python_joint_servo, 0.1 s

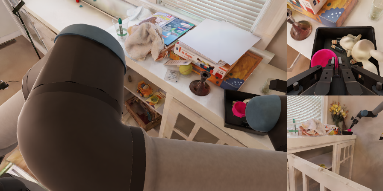R joints -241 -36 53 -107 -57 -76, 631 -585 478, 48 27 -84, 30 -95 -13, 6. Camera 166 -397 993, 53 28 -80, 47 -88 0
arm.servo_j([-4.207, -0.632, 0.931, -1.871, -0.997, -1.330])
arm.gripper.move(0.006)

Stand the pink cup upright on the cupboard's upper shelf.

arm.servo_j([-4.213, -0.675, 0.928, -1.828, -0.996, -1.336])
arm.gripper.move(0.000)
